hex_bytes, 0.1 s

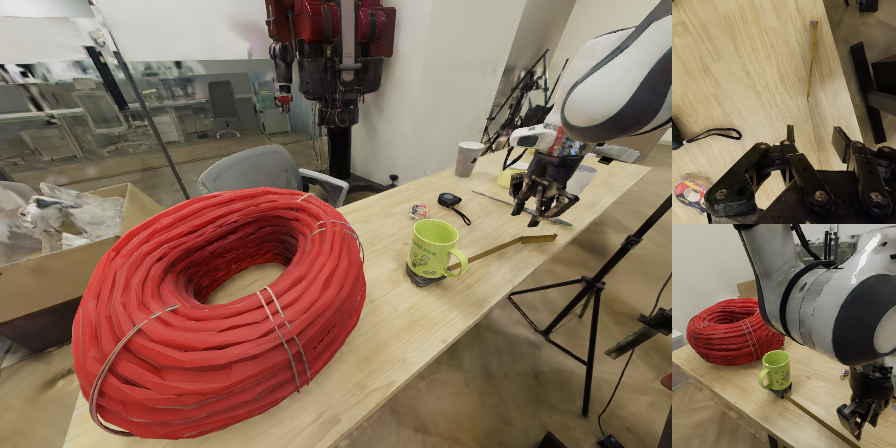R 451 314 447, 4 100 2, 15 1 -99, 42. Camera 408, -2 58 82, 100 4 0

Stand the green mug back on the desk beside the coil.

76A8097CA800800800806
